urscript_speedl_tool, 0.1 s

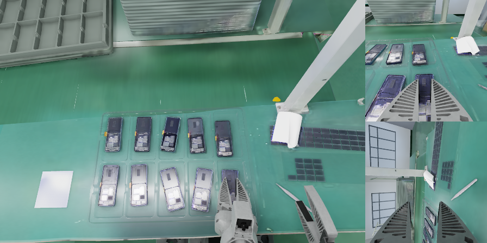R 273 599 42, -4 37 93, 5 93 -37, 70. L 112 704 96, 7 61 79, 100 0 -9, 26. Camera 732, -5 92 39, 100 5 0

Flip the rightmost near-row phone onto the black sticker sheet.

speedl(in_tool([0.000, 0.000, 0.000, 0.00, 0.00, 0.00]), a=5) # right
rq_move(107) # right
speedl(in_tool([-0.001, 0.012, 0.000, 0.00, 0.00, 0.00]), a=5) # left
rq_move(195) # left
